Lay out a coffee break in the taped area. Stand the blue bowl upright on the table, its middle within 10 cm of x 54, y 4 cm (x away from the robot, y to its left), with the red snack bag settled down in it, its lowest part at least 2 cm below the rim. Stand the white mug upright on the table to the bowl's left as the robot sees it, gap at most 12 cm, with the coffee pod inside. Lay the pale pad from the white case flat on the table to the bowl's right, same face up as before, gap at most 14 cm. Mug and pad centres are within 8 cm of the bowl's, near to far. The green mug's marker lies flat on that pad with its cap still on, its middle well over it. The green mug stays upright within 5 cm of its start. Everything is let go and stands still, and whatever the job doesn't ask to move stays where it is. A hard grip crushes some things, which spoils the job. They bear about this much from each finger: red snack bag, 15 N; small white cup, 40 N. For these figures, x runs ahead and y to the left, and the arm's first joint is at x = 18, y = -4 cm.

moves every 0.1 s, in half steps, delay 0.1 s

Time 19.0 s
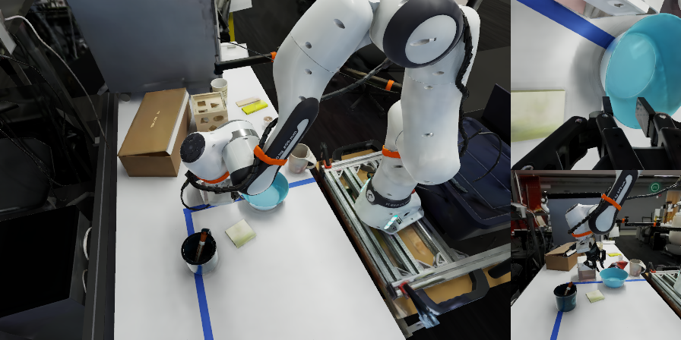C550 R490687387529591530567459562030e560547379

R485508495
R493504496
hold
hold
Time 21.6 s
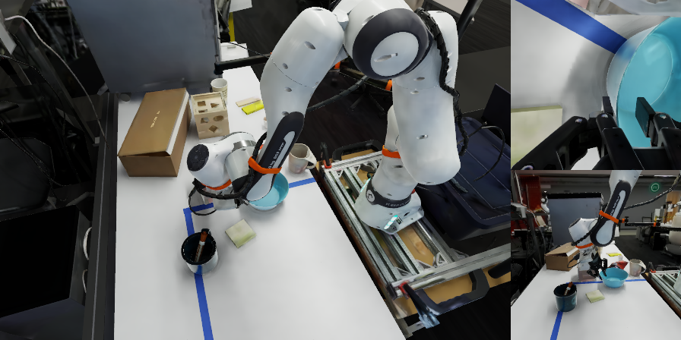C550 R494702391532591527566458562030e552552380

R496536507501498506500
R496530507501498506500
R493526505501500506500
R493522505501500506500
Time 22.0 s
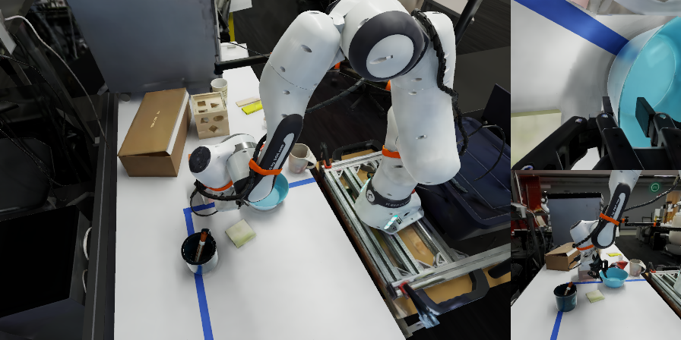C550 R495704392532591527566458563030e551553380

R493522505501500506500
R493522503501498506470
R495520503501500504470
R498514502500500502473
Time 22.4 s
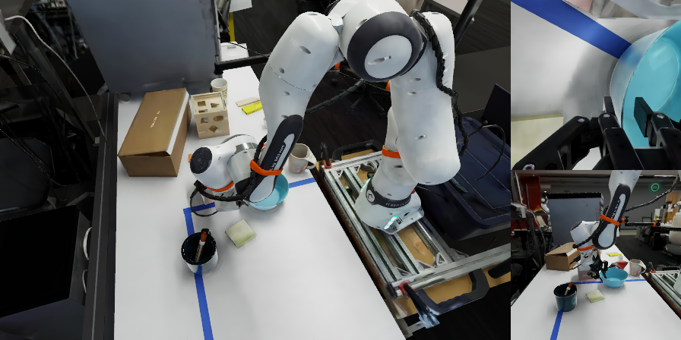C550 R494705392530591528566459563022e550554380

R498506500500500502483
R497500497500500500493
R498498498
R499498496
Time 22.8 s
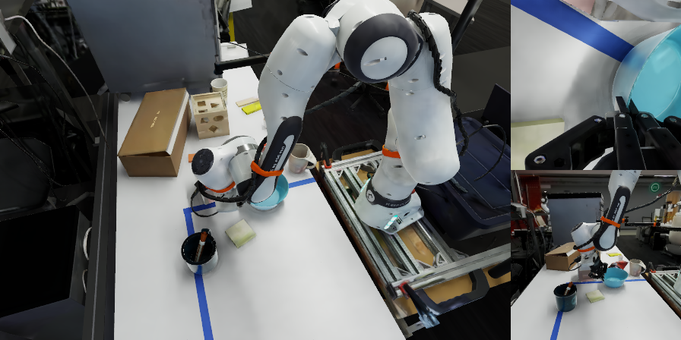C550 R494707393530591528566459562004e549554381

hold
hold
hold
hold
